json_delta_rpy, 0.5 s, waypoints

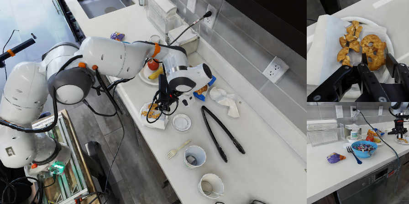R 564 -44 44, -48 29 -83, 50 87 1, 36. Camera 313 -444 880, 25 44 -86, 87 -49 0

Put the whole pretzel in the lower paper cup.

{"arm": {"position": {"x": -3.4, "y": -90.1, "z": 122.2}, "rotation": {"roll": -7.5, "pitch": -12.7, "yaw": 1.0}}}
